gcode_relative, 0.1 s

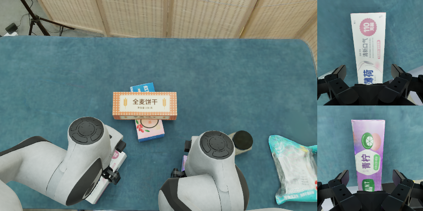R 277 -144 65, -19 2 -98, -10 -99 0, 81. L 304 155 71, -17 12 -98, -51 -86 -1, 85. Camera 240 -29 852, 36 0 -93, 2 -100 1

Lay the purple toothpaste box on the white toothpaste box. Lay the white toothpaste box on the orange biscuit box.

T1 G91 G1 X-0.3 Y-0.3 Z-6.9 A0.0 B0.0 C0.0 S80.9
T2 G91 G1 X-0.2 Y0.0 Z-7.6
